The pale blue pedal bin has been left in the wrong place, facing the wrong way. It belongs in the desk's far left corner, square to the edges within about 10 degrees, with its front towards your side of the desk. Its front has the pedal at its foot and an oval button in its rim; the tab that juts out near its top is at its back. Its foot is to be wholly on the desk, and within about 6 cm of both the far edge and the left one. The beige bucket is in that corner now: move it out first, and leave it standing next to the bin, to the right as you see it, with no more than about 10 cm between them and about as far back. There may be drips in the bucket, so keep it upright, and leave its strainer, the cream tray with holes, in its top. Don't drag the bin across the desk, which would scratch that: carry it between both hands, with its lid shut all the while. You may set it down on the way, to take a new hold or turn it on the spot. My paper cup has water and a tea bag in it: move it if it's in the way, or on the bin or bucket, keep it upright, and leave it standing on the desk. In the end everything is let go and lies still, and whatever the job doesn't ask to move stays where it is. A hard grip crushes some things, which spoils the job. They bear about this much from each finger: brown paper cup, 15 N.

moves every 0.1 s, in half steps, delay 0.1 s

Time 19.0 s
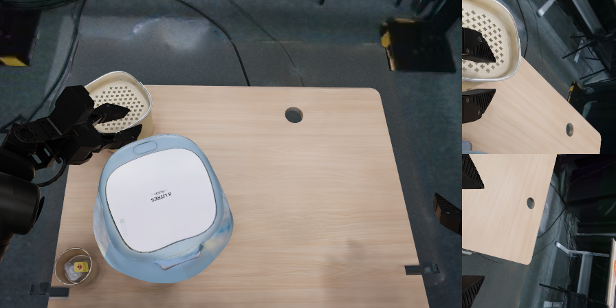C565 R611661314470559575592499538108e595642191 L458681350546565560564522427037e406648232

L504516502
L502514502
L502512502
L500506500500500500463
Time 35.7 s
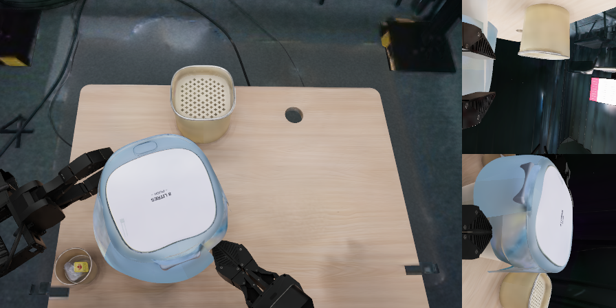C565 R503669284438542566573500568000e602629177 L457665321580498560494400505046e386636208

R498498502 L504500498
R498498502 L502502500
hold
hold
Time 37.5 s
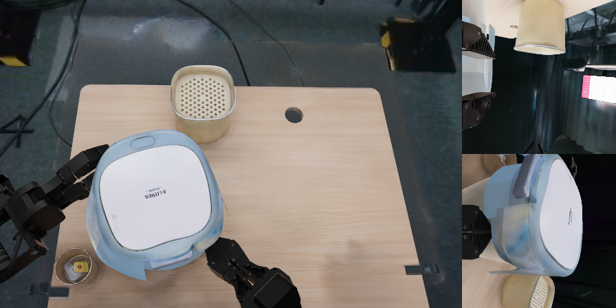C565 R500667284440547564573500568000e598634180 L457660322577498564494400504047e386634204

R489418513509500509500 L531462471498510498500
R491436513509500509500 L531478471498510498500
R491452513509500507500 L531494471498510498500
R493462511507500507500 L531504471498512500500
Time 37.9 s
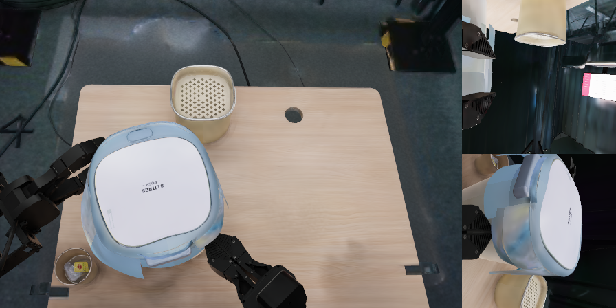C565 R500661285440546565573500568000e597635181 L457655322577498564494400504047e384632203

R491464511507500507500 L531502471498512500500
R491464511507500507500 L531502471498510498500
R491466509507500507500 L531502471498510498500
R491466509507500507500 L533502471498510498500
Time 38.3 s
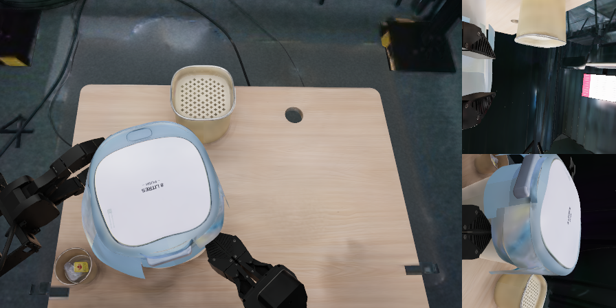C565 R500661285440546565573500568000e597635181 L457655322577498564494400504047e384632203

R491466509507500507500 L533500471498512498500
R491466509507500507500 L533500471498512498500
R491466509507500507500 L533500471500512498500
R491466509507500507500 L533502471500512498500
R491466509507500507500 L533504471498510498500
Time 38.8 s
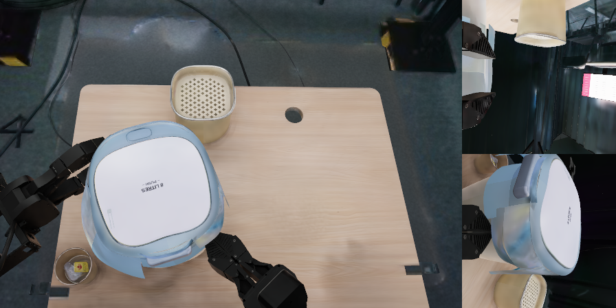C565 R500660285440546565573500568000e597635181 L457654322577498564494400504047e384632203

R491466509507500507500 L533504471498510498500
R491466509507500507500 L533504471498510498500
R491466509507500507500 L533502471498512498500
R491466509507500507500 L533502471498512498500
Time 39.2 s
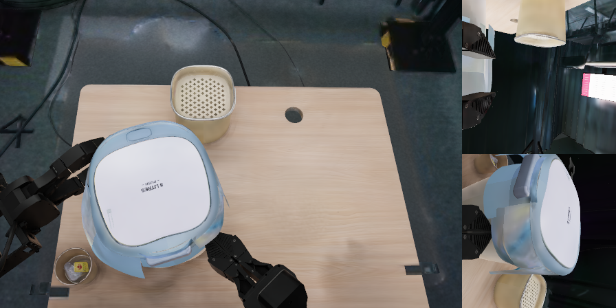C565 R500660285440546565573500568000e597636182 L457655322576498565494400504047e384632202

R494460527503492506500 L521500470496504496500
R498456542498484504500 L507498467491496495500
R499444574500480502500 L495500464489486493500
R494446587500476500500 L490502463489482491500
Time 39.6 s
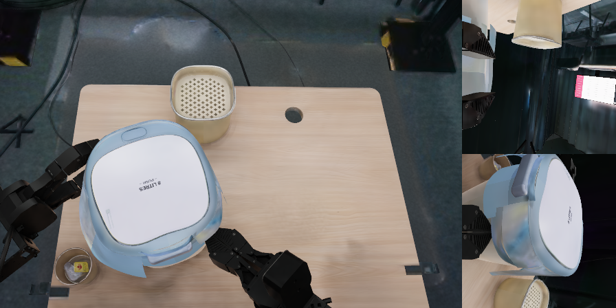C565 R500660289433551554565505576000e595641192 L453655321570499571492401507047e385631197

R487452596504474502500 L494502460493482491500
R481458594508472501500 L502496460499484492500
R478466566506478503500e519496611 L517494462501492494500
R469468555507476505500 L521492464501494494500
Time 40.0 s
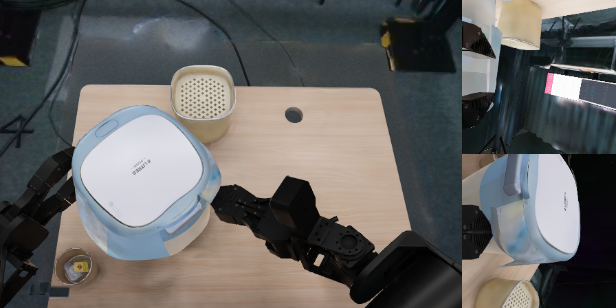C565 R501657306428554544554503584000e593648217 L445657318556499583486401508047e390632185

R459472554507470505500 L517488466504488496500
R458476544505472506500 L519490470504490496500
R452478541503472506500 L521488472506492495500
R441482540503468506500 L522488474506488497500
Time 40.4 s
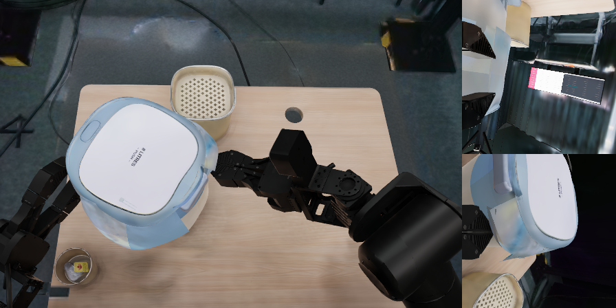C565 R498656319423553534541502591000e596644235 L441656314544496590484401503047e397633176

R447482535505470506500 L526490475504490498500
R445482531503470506500 L532488477504490496500
R437486532500468504500 L528486481506488497500
R436484528501470506500 L529486483506490495500
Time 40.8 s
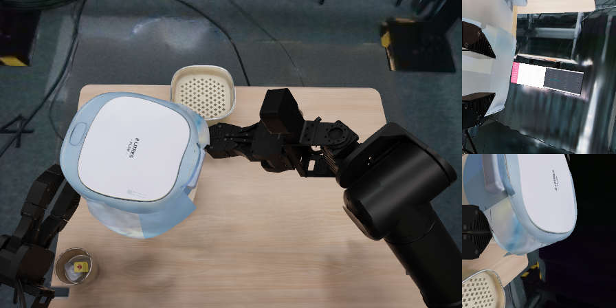C565 R493656331419554523527499596000e594638249 L440657311530494595485401499047e405635170

R432482523501472506500 L529486485506490497500
R433488516501472506500 L529486487506490497500
R435486510501474506500 L529486491506492497500
R442490501499478506500 L529484493504496498500
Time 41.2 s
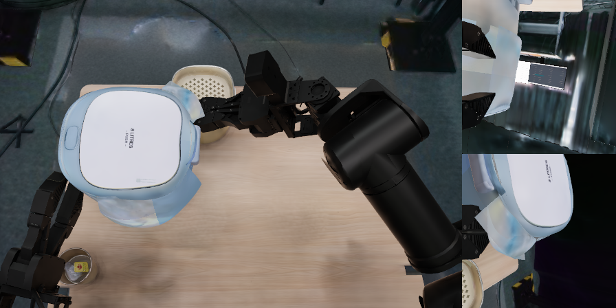C565 R486655341416553514515498599000e589634261 L440657309519493598485401496047e414637166

R452490484498484504500 L528482497
R456492480496484504500 L528482499506502497500
R454494480497482506500 L526484500506500499500
R454494482499484506500 L526484500
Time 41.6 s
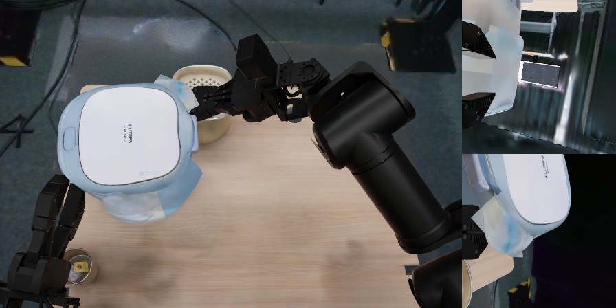C565 R483654345416553510510497599000e585631266 L441657308515492599486401494047e417638165

R456494478498484504500 L526484500504502498500e498504504
R458492476496484504500 L524482500504502498500
R460492478496486504500 L528480501506502499500
R460492476499486506500 L526480502506502499500
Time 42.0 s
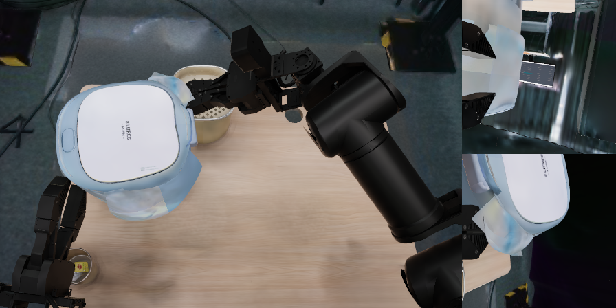C565 R481655347415553507507497600000e582630269 L441657308512492599486401494047e418638165

R457492474499486506500 L524484502506502497500e495504507
R459496472496486504500 L522484502504504498500e487502509
R465494469496488504500 L524484502504506498500
R467494467496490504500 L522482502504506500500
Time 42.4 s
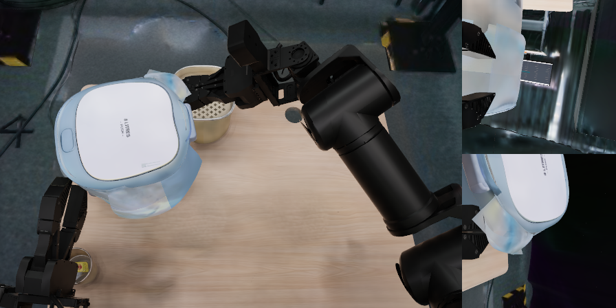C565 R480655349415553506505497600000e581629270 L441657308510492599486401493047e418639165

R467492465496490504500 L520482502504506500500
R467492465498490504500 L520482502504506500500
R467492465499488506500 L520482502506506497500
R467492465499488506500 L520482502506506497500
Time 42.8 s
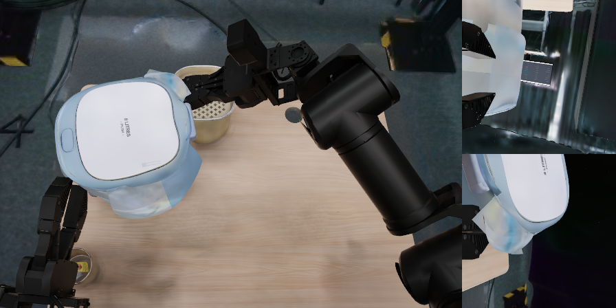C565 R480654349415553506505496600000e581629270 L441657308510492599486401493047e418639165

R469496465496490504500 L522484502504506500500
R469496465496490504500 L522484502504506500500
R469496465496490504500 L522484502504506498500
R469494465496490504500 L522484502504506498500
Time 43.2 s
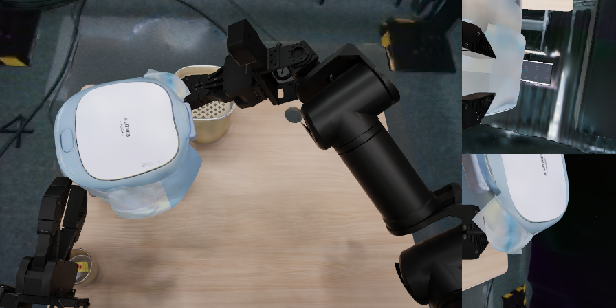C565 R480654349415553506505497600000e581629270 L441657308510492599486401493047e418639165

R469494465496490504500 L522484502504506498500
R467494465496490504500 L522482502504506498500
R467494465496490504500 L522482502504506498500
R467494465497490506500 L520482502504506498500
R467494465499490506500 L520482502504506498500
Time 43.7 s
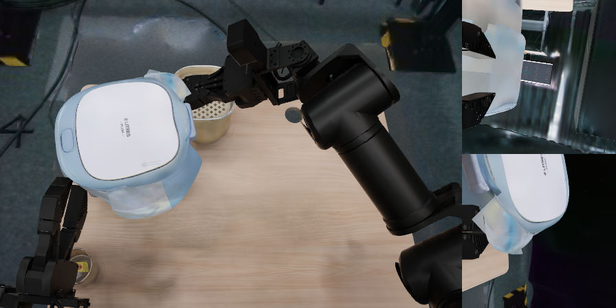C565 R480655349415553506505497600000e581629270 L441657308510492599486401493047e418639165

R467494465497490506500 L522482502504506500500
R468494463496488504500 L522482502506506499500
R468494463496488504500 L522482502506506499500
R469494465496490504500 L522482502504506498500
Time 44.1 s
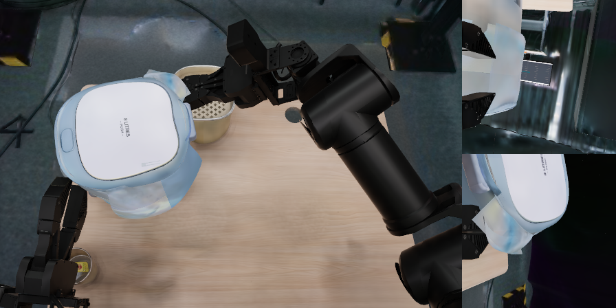C565 R480654349415553506505497600000e581629270 L441657308510491599486401493047e418639165

R469496465496490504500 L522484502504506498500
R469494465496490504500 L522484502504506498500
R467494465497490506500 L522482502504506498500
R467494465497490506500 L522482502504506498500
R467502465493490507500 L522484502500506500500
R469508465489490507500 L520486502496506500500
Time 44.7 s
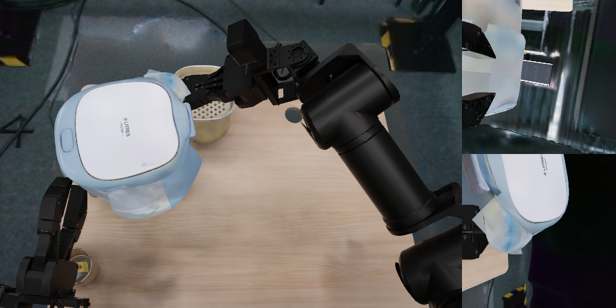C565 R480655349415553506505497600000e580629270 L441657308510493599486401494047e418638165

R468520463487490507500 L520494500496506498500
R467526465489490507500 L520500500496506498500
R467520465491490507500 L518498500498506500500
R466518463492490505500 L518500502502506500500e487502509
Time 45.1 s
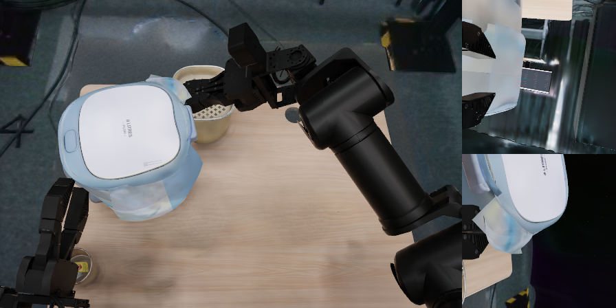C565 R480660349415552503505503600000e579630270 L441660308510498599487401500047e418638165

R466518463494490505500 L518504502504506500500
R469520465496490504500 L520508504504506498500
R469516465497490506500 L522502504504506498500
R469510467497490506500 L522498504504506498500
